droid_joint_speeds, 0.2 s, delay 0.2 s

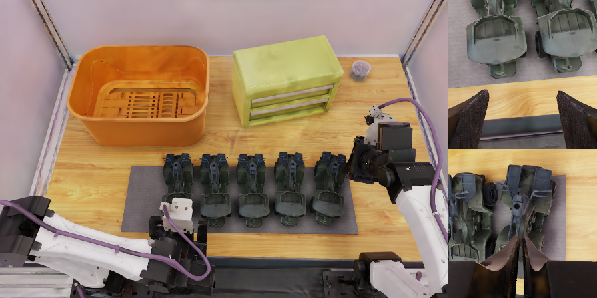R joints 2 55 46 -40 -9 14, 248 -270 152, 63 16 -76, -7 -97 -25, 3. L joints -97 70 38 -60 -60 -92, 106 130 102, 85 -9 -51, -10 -99 0, 74. Camera -183 21 969, 51 2 -86, 1 -100 -1

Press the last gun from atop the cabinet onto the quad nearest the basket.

[-0.39, 0.28, -0.08, 0.20, -0.35, -0.25, 0.97, 0.00, 0.00, 0.00, 0.00, 0.00, 0.00, 0.12]
